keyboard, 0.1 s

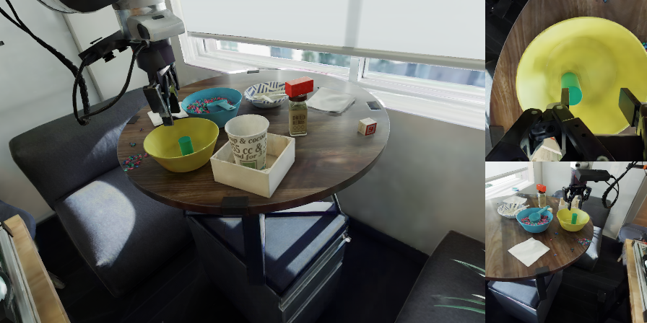R -188 265 554, 0 100 0, 5 0 100, 55. Camera 383, -7 59 80, 99 11 0

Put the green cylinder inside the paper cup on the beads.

> d3 f2 s4 e3 x1
